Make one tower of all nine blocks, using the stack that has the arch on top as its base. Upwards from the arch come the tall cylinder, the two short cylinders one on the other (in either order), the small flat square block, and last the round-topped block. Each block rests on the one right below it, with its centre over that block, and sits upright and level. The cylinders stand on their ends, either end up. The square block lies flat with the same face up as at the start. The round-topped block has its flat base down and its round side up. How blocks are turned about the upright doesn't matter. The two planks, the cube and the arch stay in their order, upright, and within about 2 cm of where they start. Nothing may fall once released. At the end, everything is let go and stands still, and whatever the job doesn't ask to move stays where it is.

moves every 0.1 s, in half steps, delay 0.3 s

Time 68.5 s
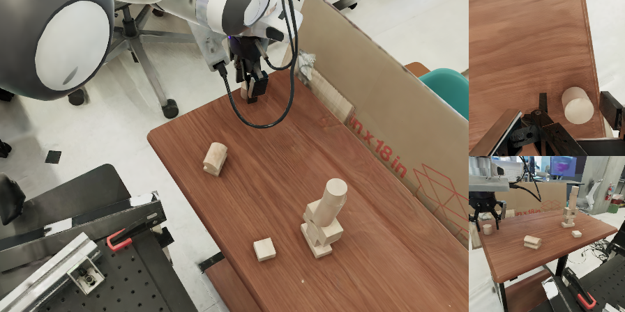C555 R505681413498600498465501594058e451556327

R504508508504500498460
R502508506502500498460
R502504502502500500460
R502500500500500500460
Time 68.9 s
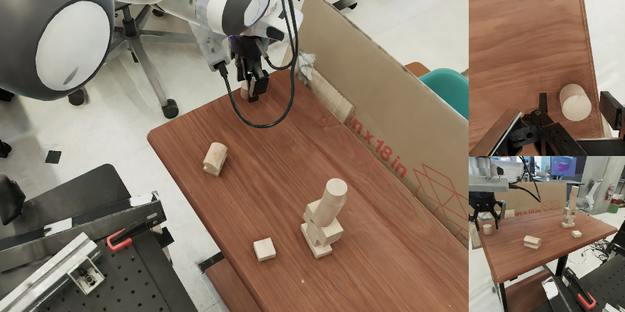C555 R506681414499600499465500594057e451556327

R504476494500500500464
R504452488500500500471
R512424458500500500471
R517398427498500502471
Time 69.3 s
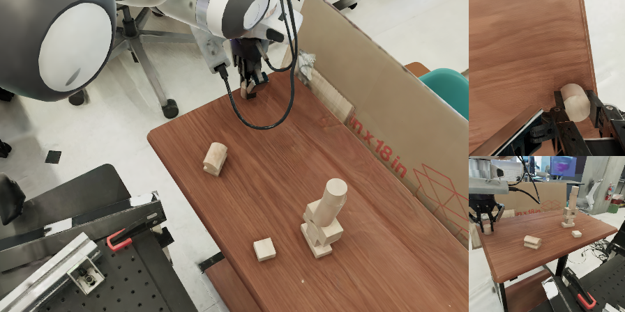C555 R506682415500600500465500594029e451557327

R522386389
R519382361496498506490
R504412384496498506490
R496420378496496508490
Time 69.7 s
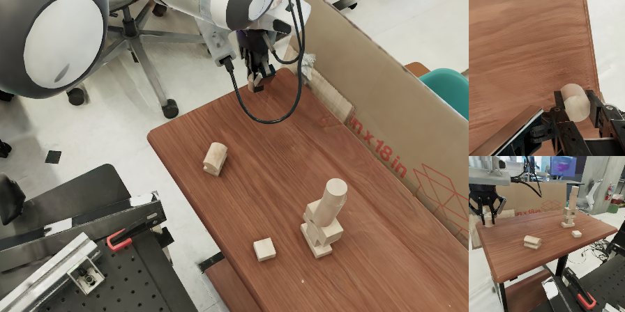C555 R512672412502600502466499594029e450551323

R493422374496496508490
R499418360498496508490
R504410348498496508490
R501414356500496508490
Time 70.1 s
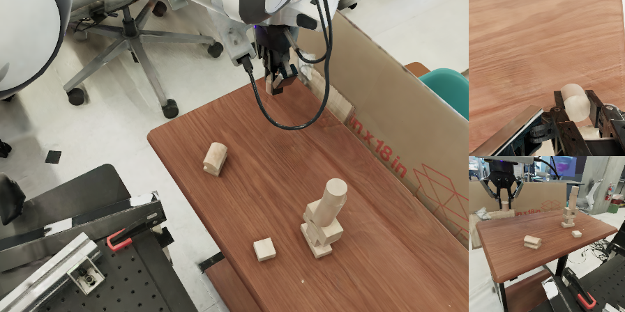C555 R518661399503600501467500594029e449542315

R493424372500496508490
R486434386500496508490
R477454417500496508490
R479458421500496510490
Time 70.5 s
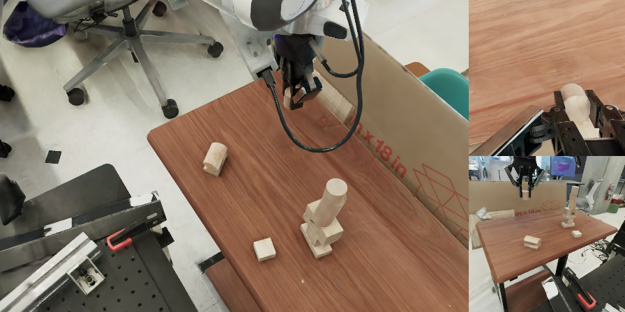C555 R525649378504600500467501594029e446533304

R483458417500496510490
R489454408500496508490
R487460422500496508490
R485458418500496508490
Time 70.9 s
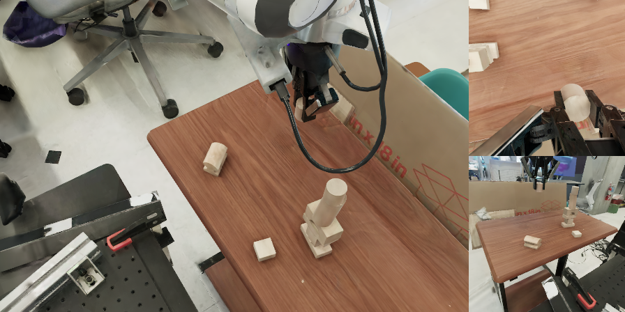C555 R528643368503600500467501594029e442528297

R485458416502496508490
R489454408502496508490
R485462424502496508490
R485464424502496508490
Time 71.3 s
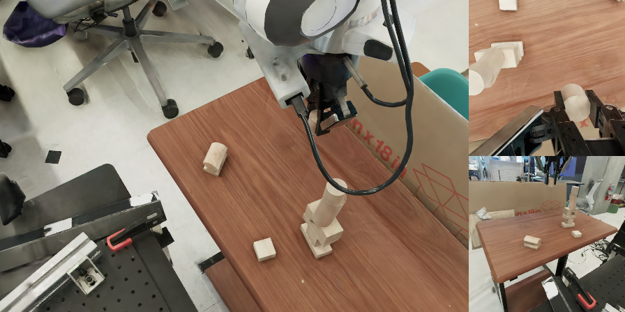C555 R531638357503600499467502594029e440525292

R483470429502496508490
R483474431502496508490
R484476437502496508490
R478480451502496508490
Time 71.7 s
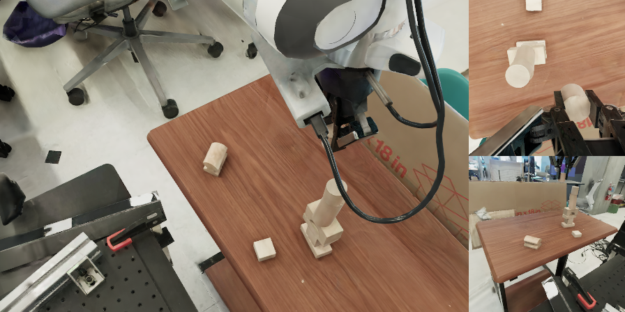C555 R534634348503600499467502594029e438523289

R475492461502496508490
R473500469502496508490
R473506471502494508490
R475508473504496508490
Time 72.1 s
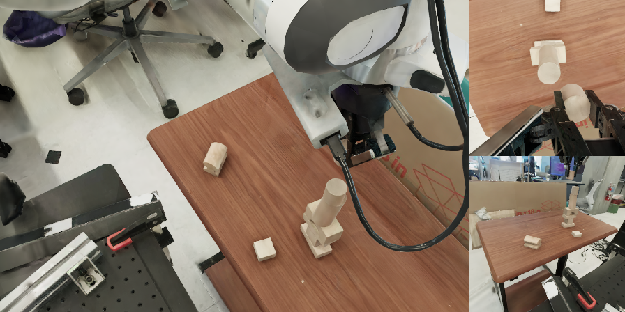C555 R537631339503600499467502595029e437522286

R477508475504496506490
R479506477504496506490
R481506479504496504490
R481504483504496504490
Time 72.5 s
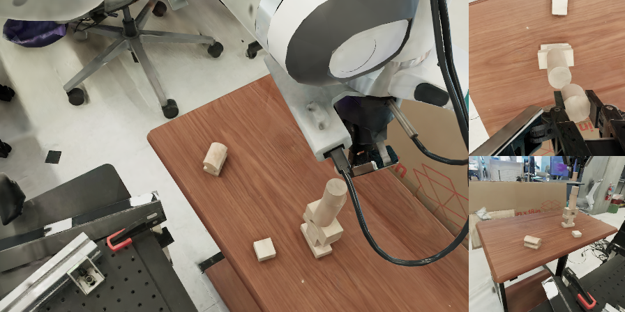C555 R537633336502600498467502594029e437522285

R482502489506496504490
R482500493506496504490
R482500495506496504490
R482500497506496502490
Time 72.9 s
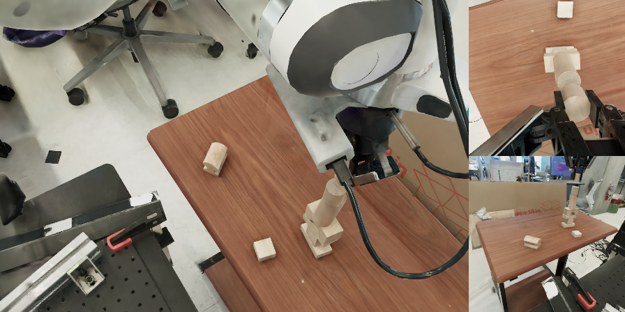C555 R537634333501600498467503594029e437522285

R480500497506496502490
R482498497
R486494497
R490494498
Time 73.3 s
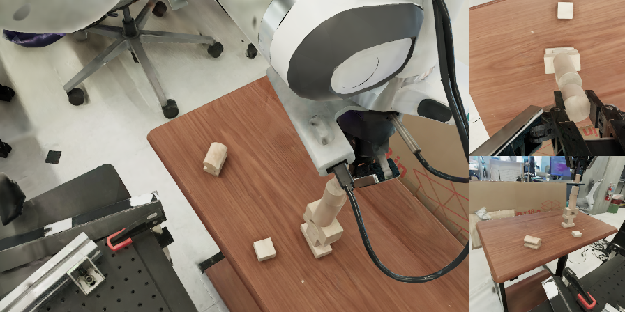C555 R537634333500600499467501594029e437522285

R494496500
hold
hold
R502502502
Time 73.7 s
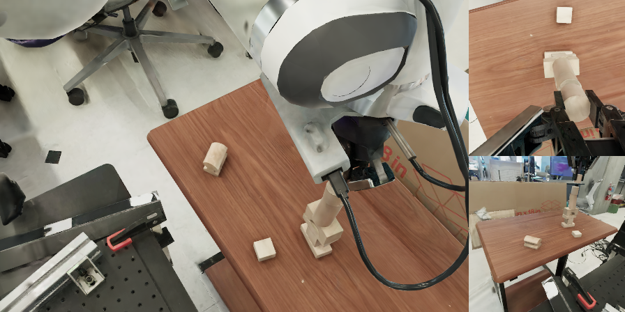C555 R535633332500600500466500594029e435521283

R504502502
R504502502
R504502502
R504502502
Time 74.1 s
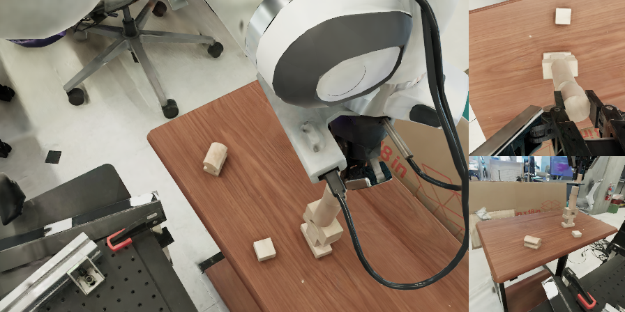C555 R534633333500600501465499594029e435521283

R504502502
R504502502
R504502502
R504508502
R504514502
R504516502
R504518502
R502520502
R502516500
R500514500
R500508500
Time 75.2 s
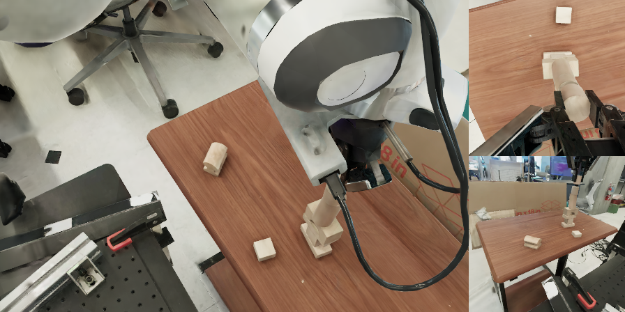C555 R535635333500600501465499594029e436521284

R498506500
R498504500
hold
hold
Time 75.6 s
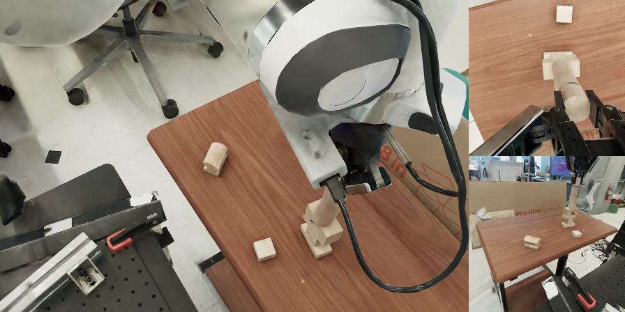C555 R535637333500600500465500594029e437522284

hold
R498502500500500500529
R500500500500500500529
R500500500500500500529
R500500500500500500522
R494480498500500500513
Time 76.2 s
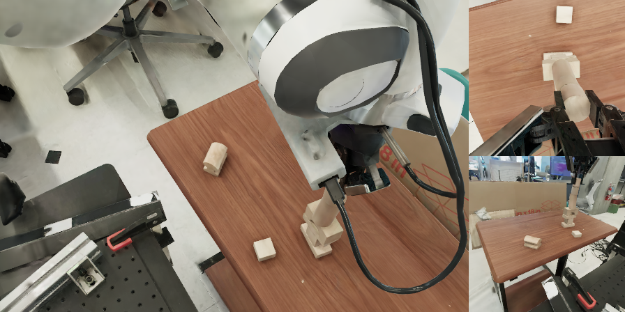C555 R535637333500600501465500594036e437522284

R486460497
R466482493500502500500
R445508486
R429532483498504502500
